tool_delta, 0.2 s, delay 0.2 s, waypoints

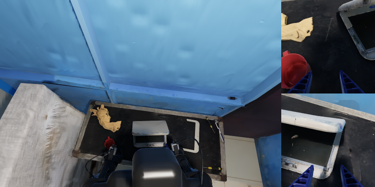R 201 1169 220, -24 56 79, 96 1 29, 43. L -163 1192 191, 19 60 78, 97 3 -25, 44. Camera 1299, 0 88 47, 100 0 0

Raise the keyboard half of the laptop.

R518464525511504493457 L499552535484496512472
